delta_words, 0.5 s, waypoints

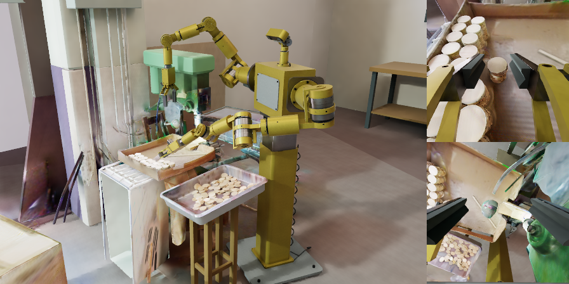R -258 562 2179, 1 100 2, 41 -2 91, 91. L -290 788 1919, -61 59 53, 66 0 75, 41. Camera 1468, 0 34 94, 100 0 0

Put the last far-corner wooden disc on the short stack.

R away 2 L up 20 away 2 ccw 1 open 1
